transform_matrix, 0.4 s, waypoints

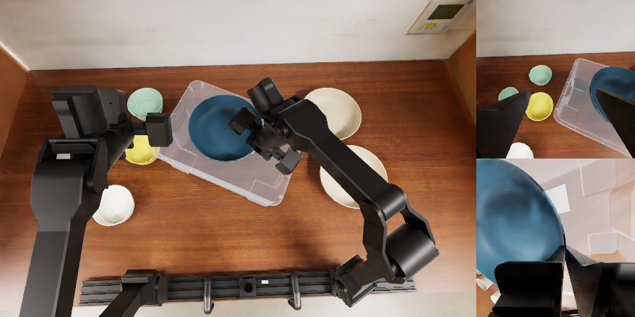R 339 -26 173, 20 26 -94, -59 -74 -33, 0. L 354 241 315, 77 -1 -64, -3 -100 -2, 85. Camera 66 28 794, 36 -1 -93, -3 -100 0
right matrix: 0.782 -0.589 0.204 0.339 -0.624 -0.738 0.258 -0.026 -0.002 -0.329 -0.944 0.173; gripper: 0.000
left matrix: 0.636 -0.026 0.771 0.354 -0.032 -0.999 -0.007 0.241 0.771 -0.020 -0.637 0.315; gripper: 0.085

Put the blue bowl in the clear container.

right matrix: 0.682 -0.704 0.199 0.341 -0.732 -0.655 0.190 0.013 -0.004 -0.275 -0.961 0.077
left matrix: 0.636 -0.026 0.772 0.354 -0.032 -0.999 -0.007 0.241 0.771 -0.020 -0.636 0.315
